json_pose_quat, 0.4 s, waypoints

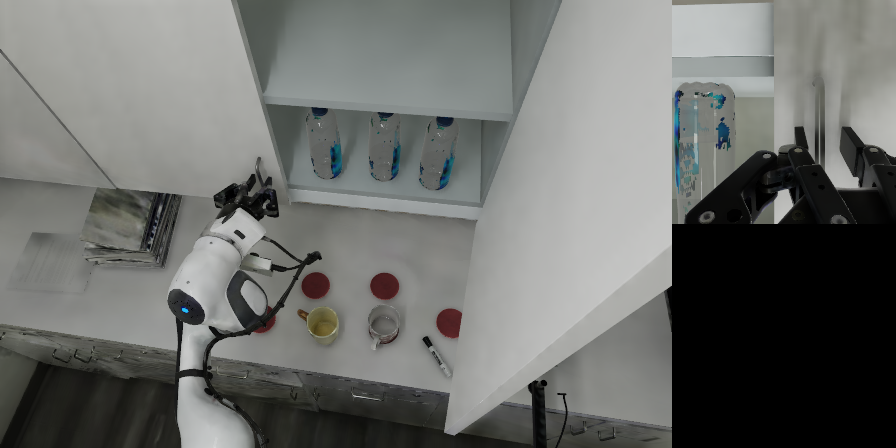R 708 239 604, 93 -17 -31, 18 98 0, 33. Camera 148 -2 1408, 49 8 -87, 4 -100 -7
{"arm": {"position": [0.708, 0.239, 0.604], "rotation": [0.583, 0.075, 0.807, -0.053], "gripper": 0.033}}

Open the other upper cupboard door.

{"arm": {"position": [0.705, 0.238, 0.602], "rotation": [0.583, 0.076, 0.807, -0.054], "gripper": 0.000}}
